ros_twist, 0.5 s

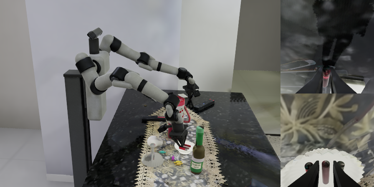R 512 -397 34, 22 6 -97, 39 91 14, 18. L 596 345 17, 3 28 -96, -91 -39 -14, 10. Camera 438 -1755 800, -9 93 -34, 100 10 0

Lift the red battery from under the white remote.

right_twist: {linear: {x: 0.000, y: -0.001, z: 0.000}, angular: {x: 0.00, y: 0.00, z: 0.00}}
right_gripper: {position: 0.019}
left_twist: {linear: {x: 0.001, y: -0.001, z: 0.005}, angular: {x: 0.00, y: 0.00, z: 0.01}}
left_gripper: {position: 0.006}
